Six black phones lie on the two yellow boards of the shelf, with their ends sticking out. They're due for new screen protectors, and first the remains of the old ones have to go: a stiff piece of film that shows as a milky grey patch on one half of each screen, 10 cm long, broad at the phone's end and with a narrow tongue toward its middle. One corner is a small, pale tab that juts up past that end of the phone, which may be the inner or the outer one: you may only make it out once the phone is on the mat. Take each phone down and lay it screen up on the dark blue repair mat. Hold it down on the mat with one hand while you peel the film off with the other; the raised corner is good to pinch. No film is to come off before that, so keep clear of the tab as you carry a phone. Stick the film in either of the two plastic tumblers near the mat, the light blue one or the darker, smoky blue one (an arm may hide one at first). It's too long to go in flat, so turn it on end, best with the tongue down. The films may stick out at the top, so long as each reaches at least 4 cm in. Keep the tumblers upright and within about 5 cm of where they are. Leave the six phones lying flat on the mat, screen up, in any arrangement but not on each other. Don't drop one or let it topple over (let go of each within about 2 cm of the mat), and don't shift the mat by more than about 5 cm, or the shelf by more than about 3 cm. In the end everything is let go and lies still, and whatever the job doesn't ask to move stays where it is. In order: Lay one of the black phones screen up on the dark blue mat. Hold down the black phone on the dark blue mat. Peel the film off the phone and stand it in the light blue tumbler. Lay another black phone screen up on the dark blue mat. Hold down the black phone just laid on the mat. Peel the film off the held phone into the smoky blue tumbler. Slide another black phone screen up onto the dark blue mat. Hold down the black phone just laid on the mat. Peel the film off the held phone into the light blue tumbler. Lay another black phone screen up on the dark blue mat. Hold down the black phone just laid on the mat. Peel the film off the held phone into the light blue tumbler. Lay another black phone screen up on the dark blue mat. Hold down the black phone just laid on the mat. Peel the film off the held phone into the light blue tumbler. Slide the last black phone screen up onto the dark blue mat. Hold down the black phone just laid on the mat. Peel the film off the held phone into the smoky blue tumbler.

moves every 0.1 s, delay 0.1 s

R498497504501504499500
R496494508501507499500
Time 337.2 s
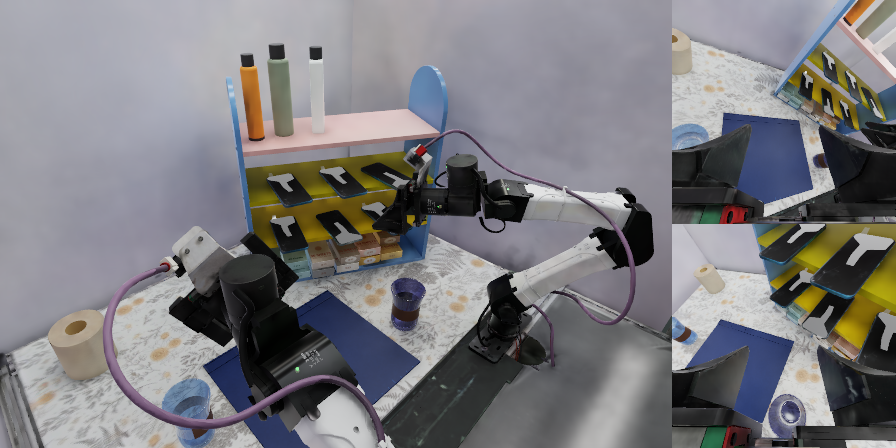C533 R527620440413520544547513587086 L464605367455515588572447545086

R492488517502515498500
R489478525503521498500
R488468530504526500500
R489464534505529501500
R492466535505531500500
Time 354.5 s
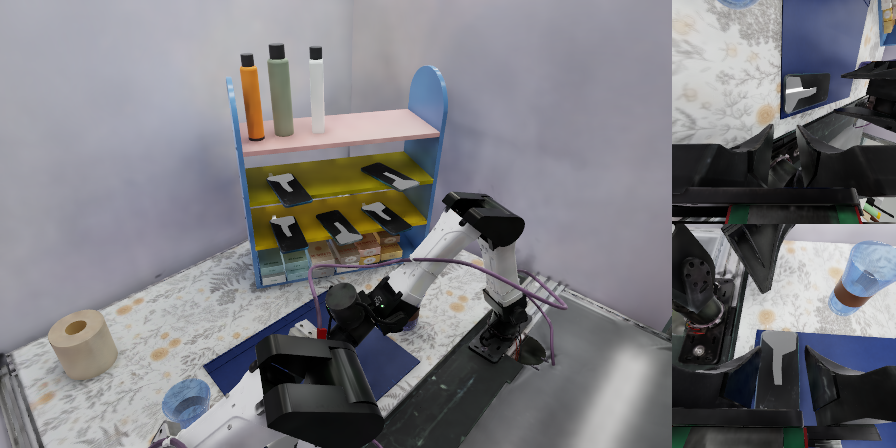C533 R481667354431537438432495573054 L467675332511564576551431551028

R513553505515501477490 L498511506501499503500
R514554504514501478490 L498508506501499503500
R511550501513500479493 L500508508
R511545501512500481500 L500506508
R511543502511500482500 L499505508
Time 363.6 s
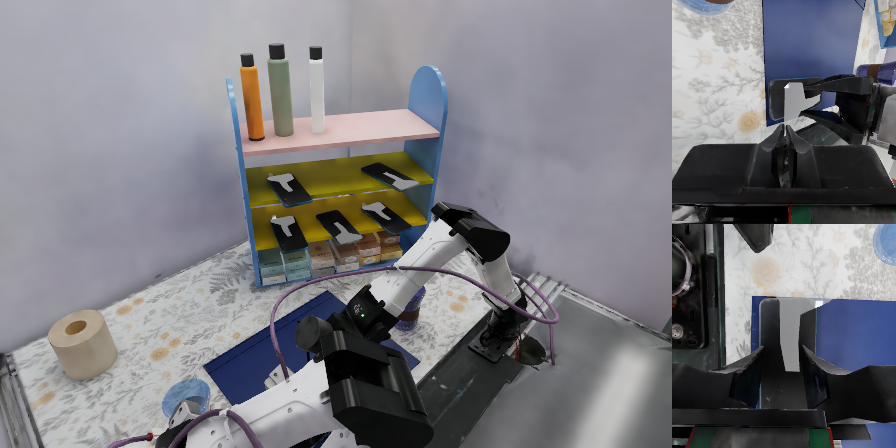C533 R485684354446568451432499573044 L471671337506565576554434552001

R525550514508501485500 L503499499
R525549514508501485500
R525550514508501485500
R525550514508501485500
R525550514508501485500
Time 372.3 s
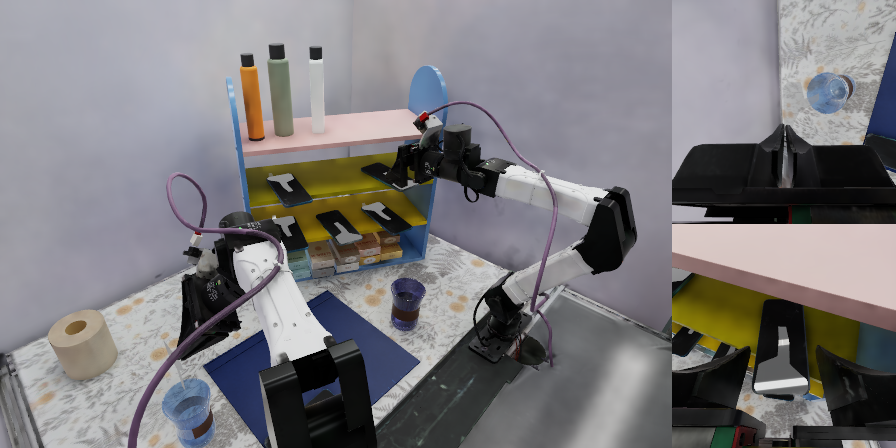C533 R543613486443515581582499558082 L439629354425566496555565552001

hold
R499508499
R498515499500500502500
R498520499
R498517498
R498509498
R499513498
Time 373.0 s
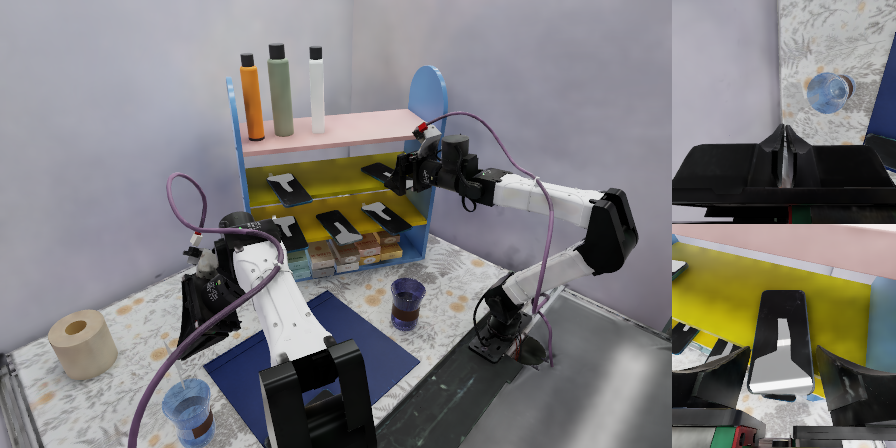C533 R543618486443513581582500558082 L439629354425566496555565552001

R499513498
R499514498497500498500
R499514497496499497472
R500513497496499497472
R500510497496500496476 L499505500
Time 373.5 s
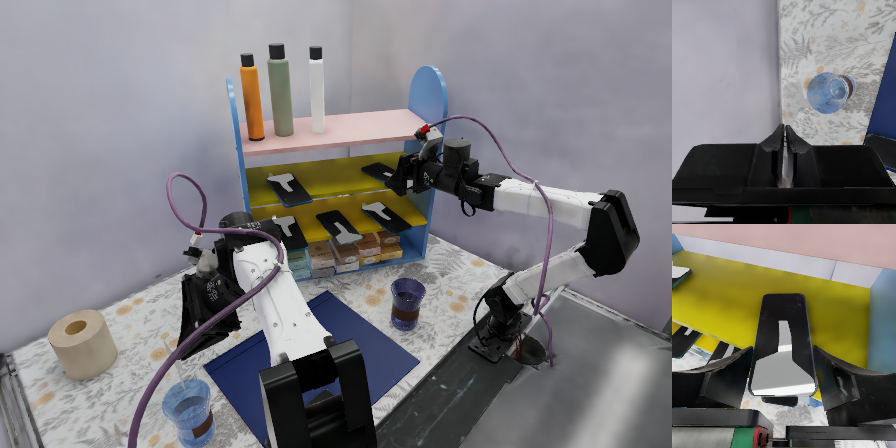C533 R543618486442510581582501558074 L439629354425566496555565552001

R500507497496500496476 L498512499
R501497496496500496476 L497524500
R502488496496500496490 L496532502
R508479489496500496490 L495536505503500502500
R513471483497500498490 L495537508504500502500
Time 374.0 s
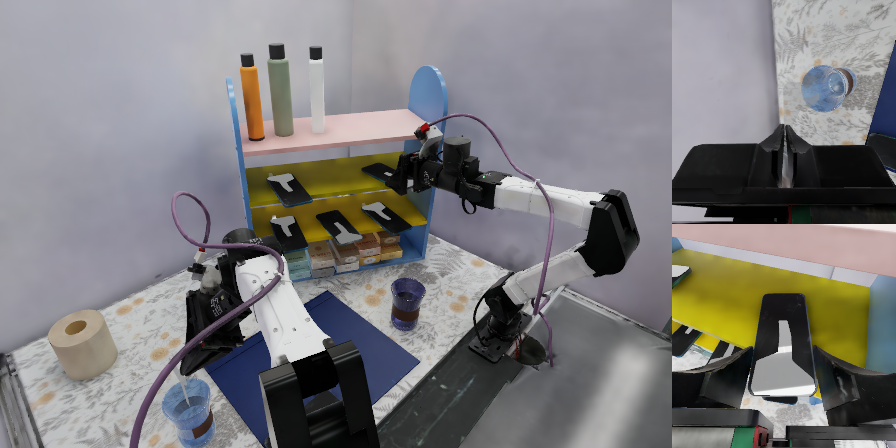C533 R543617485443514581582500558074 L440640351426567493556567549001

R520472472499498499490 L494531510505500503500
R526472463501497501490 L493526510506500503500
R523473465503496502490 L493517510506500503500
R522476463504494503490 L493511509506500503500
R519481462503491503490 L494507508505500503500
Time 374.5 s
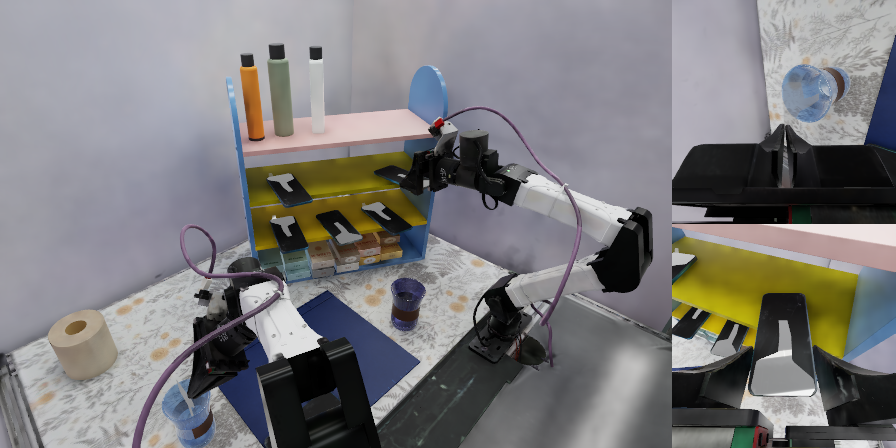C533 R552614476443518580581500558074 L440651352426567493556567549001

R518485460503489502490 L495506507504500502500
R508493457503486502490 L496503505504500502526
R497502456503483501490 L496501505503500502526
R488509454503481500490 L496500504503500502522
R487508467501485499490 L496499504
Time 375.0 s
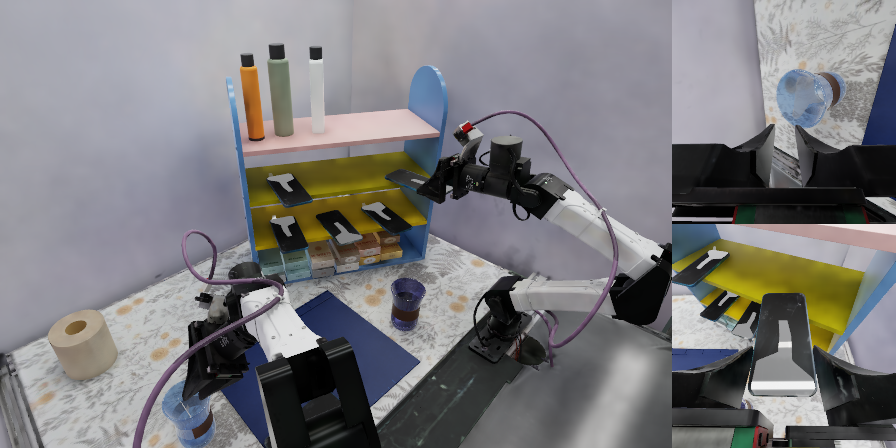C533 R556614459430515570571502570074 L439654353425566495555566551026

R484505472502487500490 L498495503503501501500
R481501476504488502490 L501491503503503500500
R475505473505486503490 L503488503503504499500
R480498479505489505490 L503489503502504499500
R479492483506492508490 L507485503502506497500
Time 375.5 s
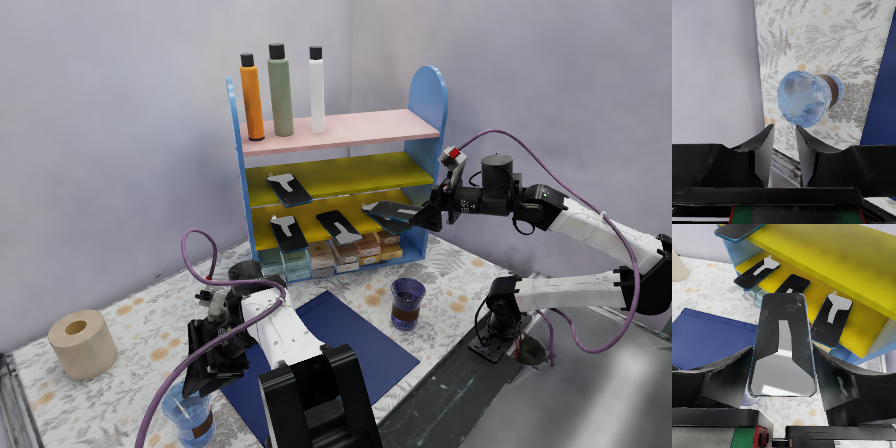C533 R548624447418523553554500584074 L440652353425566498556564552026

R476487484506492510490 L511481504502508496500
R469490479506489510490 L515474505503511494500
R474487483505491510490 L512477504503509495500
R472488485504492510490 L513482503502511494500
R470489484503491510490 L514487503501512493500
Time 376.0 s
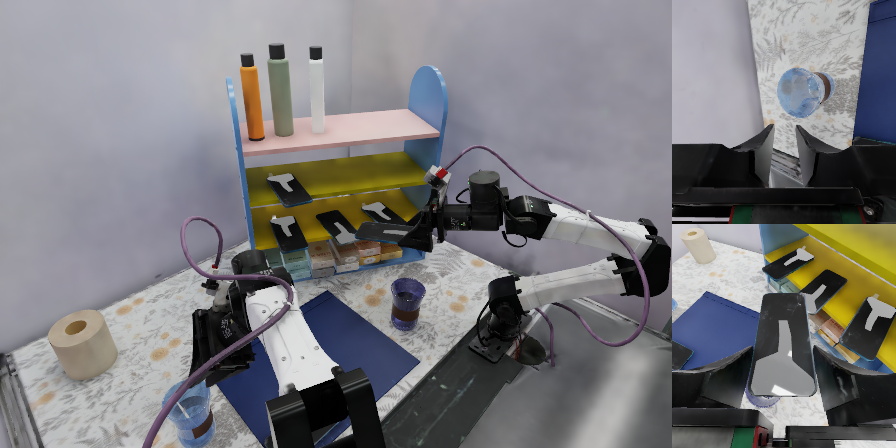C533 R540630439411523539540499592074 L443646354428569507563559551026

R466492478503488510490 L516488504502514492500
R471489482503490510490 L512487505503512494500
R470488479503489511490 L512490506503513494507
R468486477502487512490 L511493507503514493507
R463488471502484513490 L512495508504515492505
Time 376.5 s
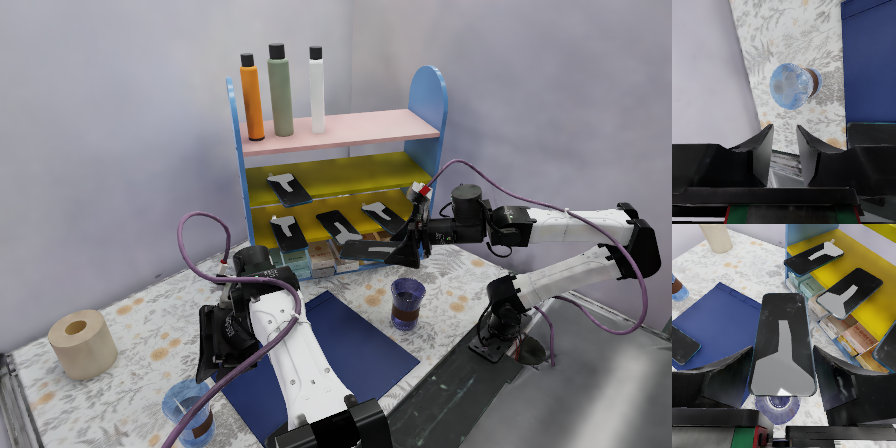C533 R530638431407524527528499596074 L448644354436575520574552543032

R468486476502486512490 L510495507504513494500
R468486474502486512490 L509497507504513494500
R467483472502485513490 L509499506504513493500
R463483468502483514490 L509502506504514492500
R468481473502485513490 L508503506503512494500
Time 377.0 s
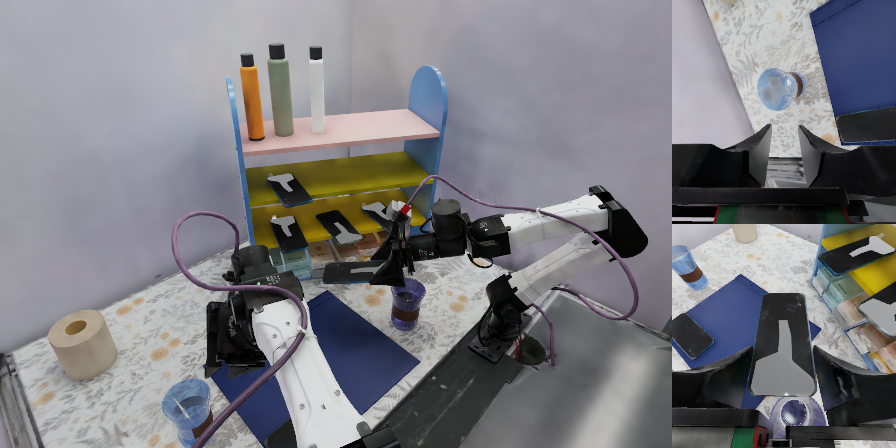C533 R519646423404526511512501599074 L452643356446578533583544534033

R468482473502485513490 L509505507503513493506
R467482471502484514490 L509505509503514493506
R462484467502482515490 L509505509504515492505
R468483471503484513490 L508503509504513494500
R468481471503484514490 L509503509505514494500
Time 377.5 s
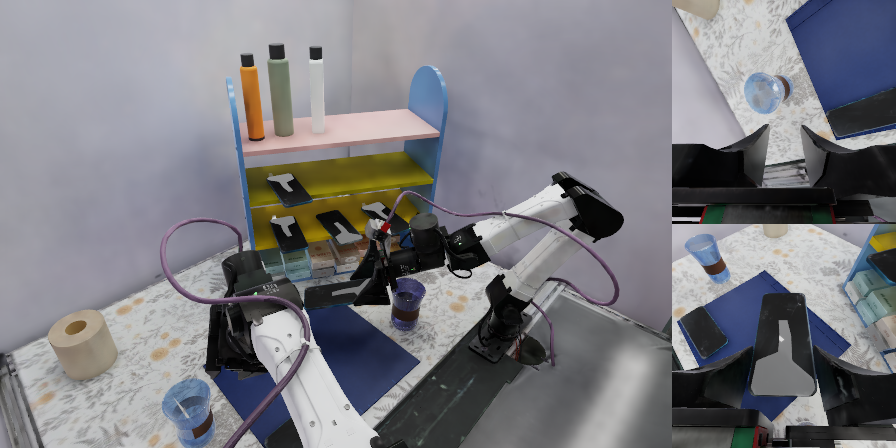C533 R510654415404527497498503600074 L455644356457580541590536525039

R466476469502483516490 L510503510506515494500
R460478466502481516490 L510504510506516493500
R464474470502484516490 L508502511506514494500
R461467469502483518490 L509501512506515494500
R458463468501482520490 L510502512506515493500
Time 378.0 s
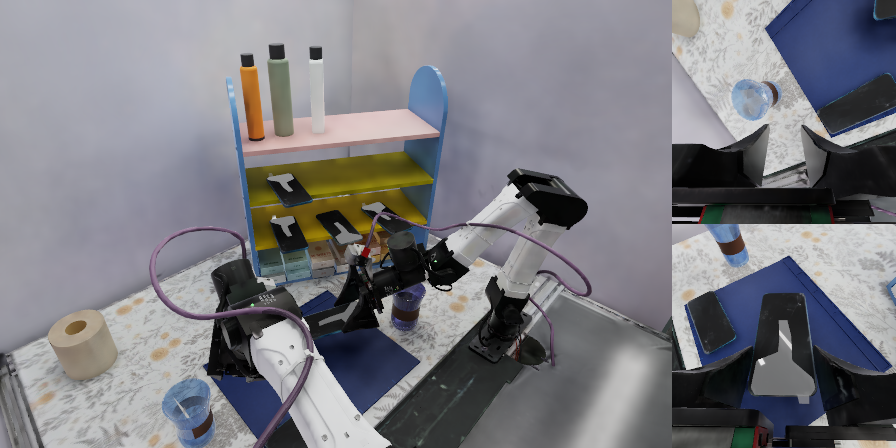C533 R502664406407531481482505598074 L458646357469581549595528514039

R452467464501480519490 L511502512507516492500
R460469469501483517490 L509501511506514494500
R463473468501483516490 L511502511506515493500
R463474467501482517490 L513502510507517493500
R457478463501480517490 L514503510507518491500
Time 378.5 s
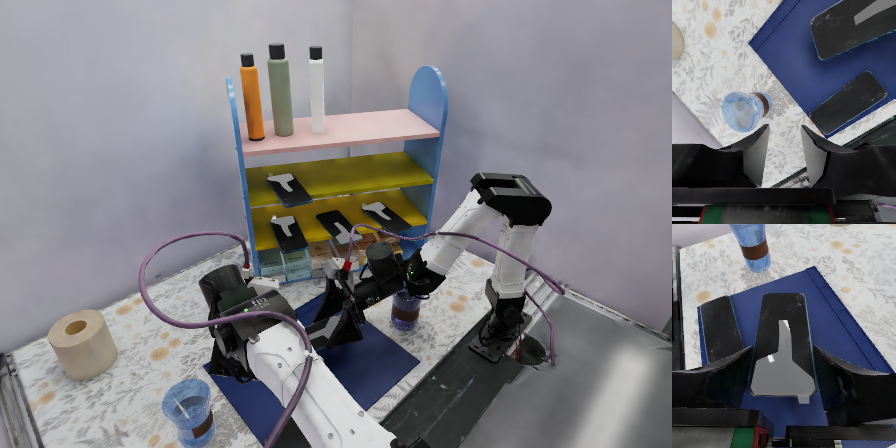C533 R490668397411527464464507593074 L461647359483580557598520501039

R465477470501484516490 L512503508506515493500
R468481470501483515490 L515503509506517492500
R468482470500483515490 L518505509506519490500
R466482471500483516490 L517505508506518490500
R471489474501484514490 L518506508506519489500
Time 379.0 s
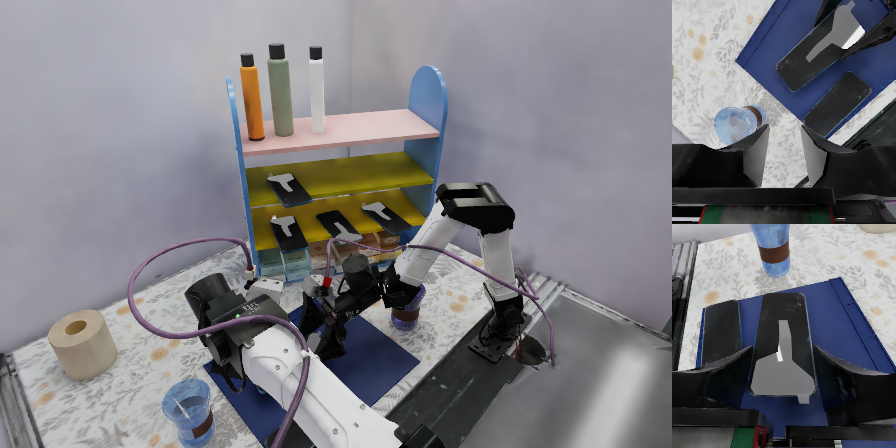C533 R481674390416525451451508587074 L463647360496577563598515488039

R478491477501485514490 L519506508506519488500
R480488479501486514490 L519504507506519488500
R482482483501489515490 L517503506505515490500
R485480486501490514490 L516501506506514491500
R486480488501492514490 L516500506507513492500
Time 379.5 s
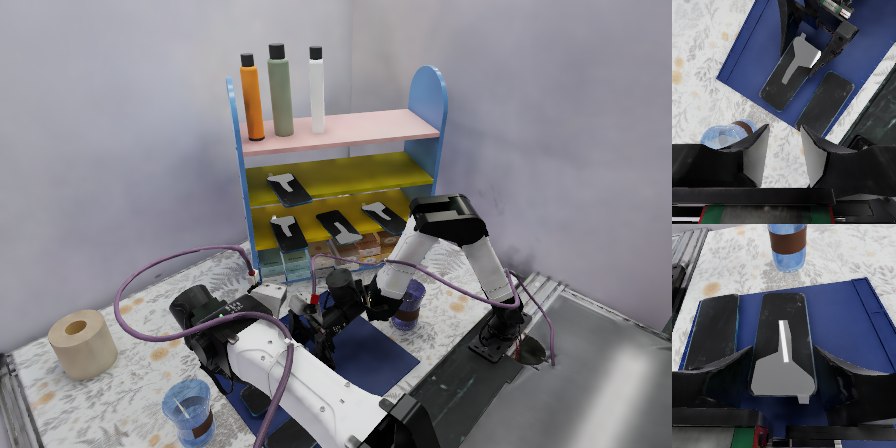C533 R477682385423524441441508581074 L467650362514574565596507471039

R486483490501492513490 L515500505506512491500
R487485491501493512490 L514501505505512491500
R489486492501494511490 L514501504505511491500
R490488492501494510490 L513500504505510491500
R490490492501494509490 L512499504505509491500
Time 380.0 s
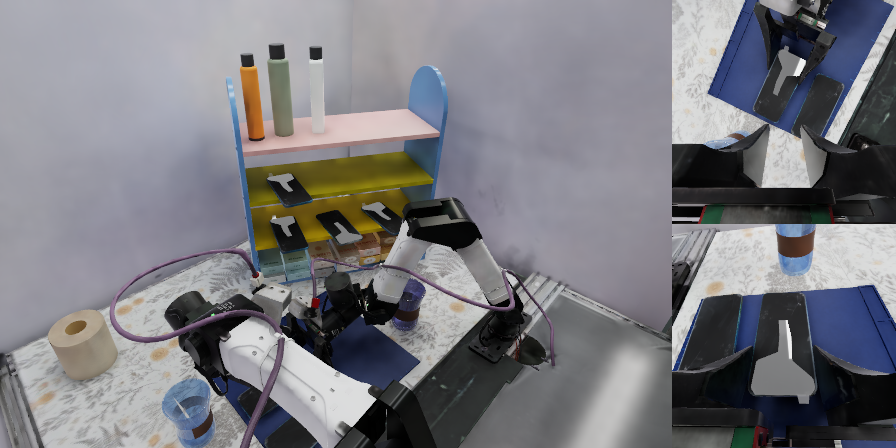C533 R476683384424520438438506578074 L470651363524571566593503462039

R491492493501494508490 L512498504505508491500
R491491494501495507490 L510498504505507493500
R492490495501496507490 L509496504504505494500
R492489495501496506490 L508496503504503494500
R493489495501497506490 L507496503503502494500
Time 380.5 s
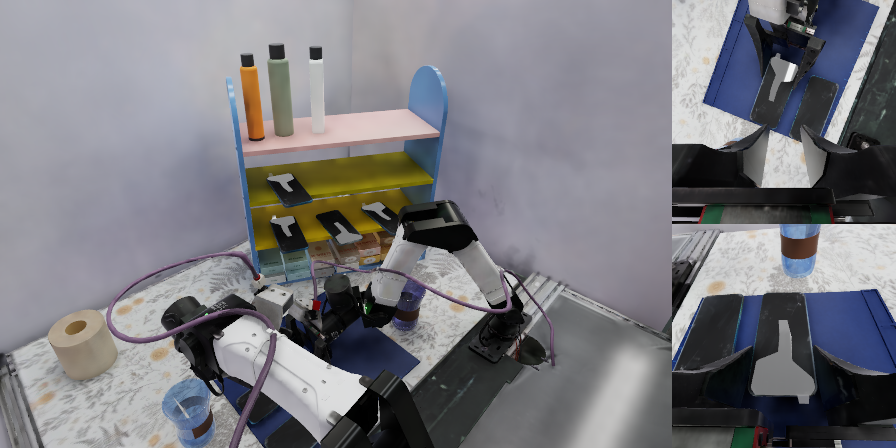C533 R476684383425518436436505576074 L471651363530569565590502457039

R493489496501497506490 L507496503503502494500
R493489496501497506490 L507496503503502494500
R493489496501497505490 L506497503503502495500
R494489497501498505490 L504497502502501497500
R495490498500499504490 L502497501
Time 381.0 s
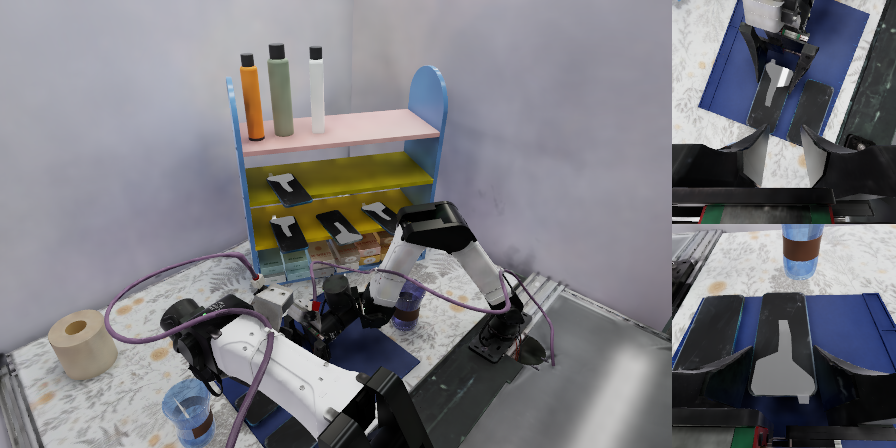C533 R475683382426517435434503575074 L473651364534567566589499455039

R497493499 L500498501
R499495499
R499496499 L499499501
R499496500 L498499500
R499496500 L498499500
R499496501 L498499500
R499496500
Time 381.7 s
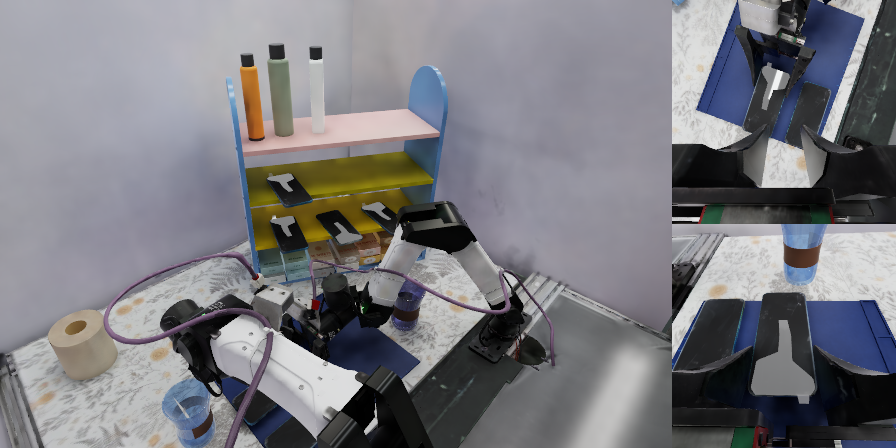C533 R474682382426516434433502575074 L473651364535566566589498455039

R499497500
R499498500
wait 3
R499503501
R498507501
R498511501
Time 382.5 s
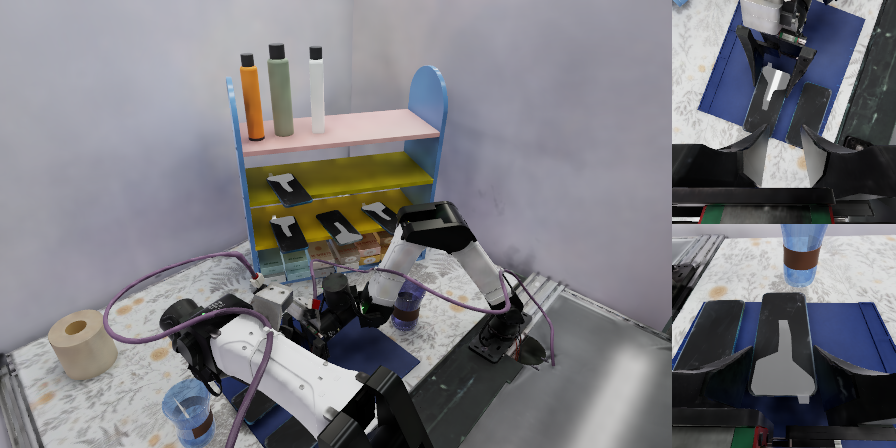C533 R474682382426515434433501575074 L473650364535566567589498455039

R499517501
R500520501
R501520501
R501514501500500498514
R500510501
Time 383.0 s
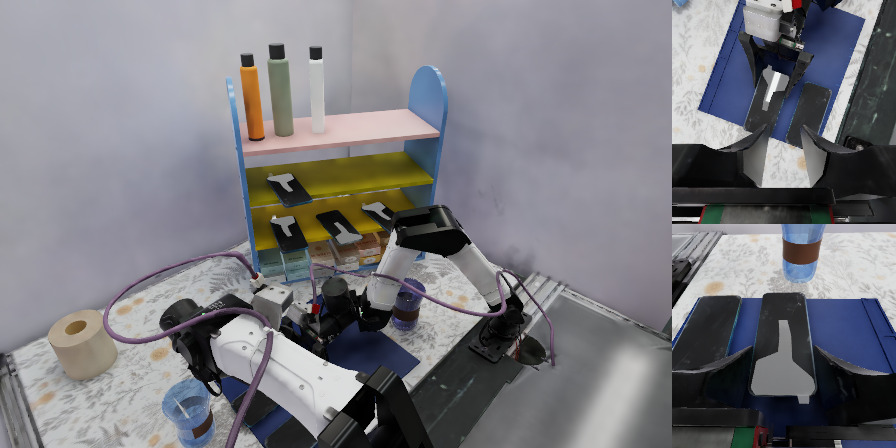C533 R473685382426514434433501575074 L473650364535566567589498455039

R500506501500500499512
R503509501500500497500
R506506501500500494500
R506498501500500493500
R506485501498503490500
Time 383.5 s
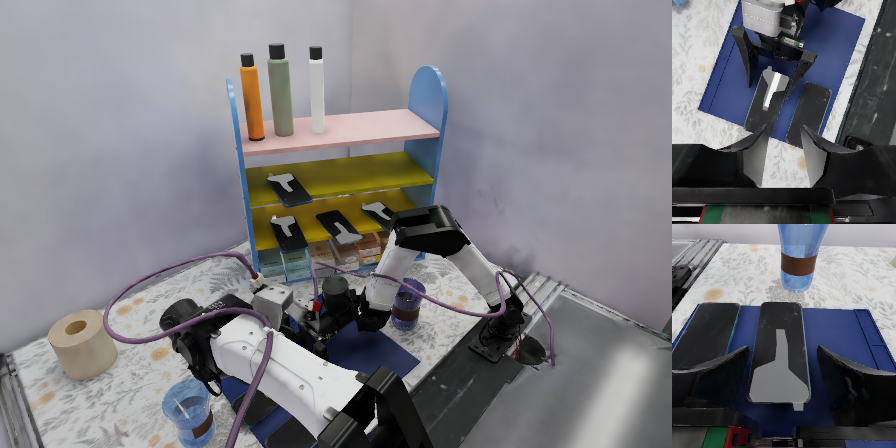C533 R472682382426510434433498575085 L473650364535566567589498455039

R506472502496505488500
R508475506493510483485
R511488511490514477485
R514510516488517471473
R517527518487518467483
